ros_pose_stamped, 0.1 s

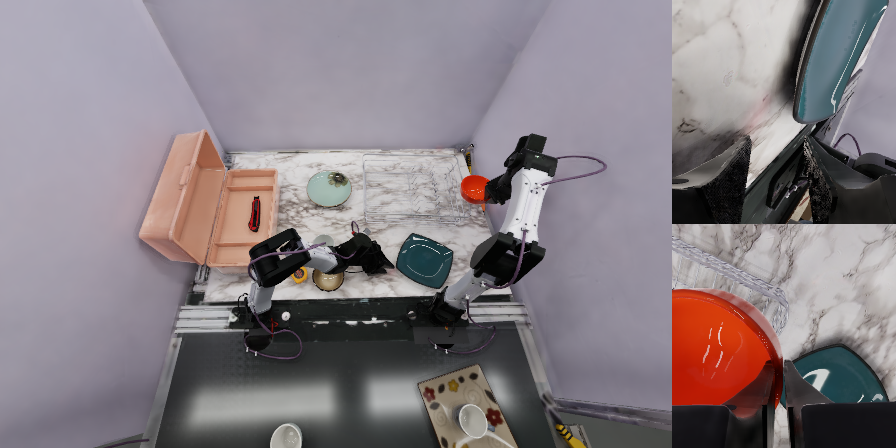R 323 -461 240, 29 -30 -91, -91 -37 -17, 6. L 168 -143 34, 21 -80 -56, 15 -54 83, 39. Camera -167 41 950, 49 0 -87, -1 -100 0
right_pose: {position: {x: 0.3226, y: -0.4606, z: 0.2396}, orientation: {x: 0.802, y: -0.558, z: 0.210, w: 0.040}}
right_gripper: {position: 0.0059}
left_pose: {position: {x: 0.1683, y: -0.1431, z: 0.0340}, orientation: {x: 0.877, y: 0.115, z: 0.058, w: 0.464}}
left_gripper: {position: 0.0393}

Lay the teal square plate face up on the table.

right_pose: {position: {x: 0.3227, y: -0.4608, z: 0.2395}, orientation: {x: 0.802, y: -0.558, z: 0.210, w: 0.040}}
right_gripper: {position: 0.0000}
left_pose: {position: {x: 0.1701, y: -0.1495, z: 0.0358}, orientation: {x: 0.876, y: 0.115, z: 0.059, w: 0.465}}
left_gripper: {position: 0.0400}
